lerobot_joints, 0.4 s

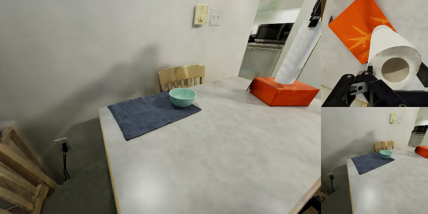R joints -57 7 31 -101 -5 108 -48, 532 -284 385, 1 -4 -100, -38 93 -4, 68. Camera 257 599 373, 77 -39 -51, -47 -88 -2
{"j1.pos": -56.6, "j2.pos": 7.2, "j3.pos": 30.8, "j4.pos": -100.6, "j5.pos": -5.2, "j6.pos": 108.3, "j7.pos": -48.5, "grip.pos": 77}

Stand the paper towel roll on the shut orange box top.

{"j1.pos": -58.9, "j2.pos": 21.4, "j3.pos": 31.8, "j4.pos": -82.1, "j5.pos": -10.4, "j6.pos": 100.4, "j7.pos": -50.8, "grip.pos": 31}
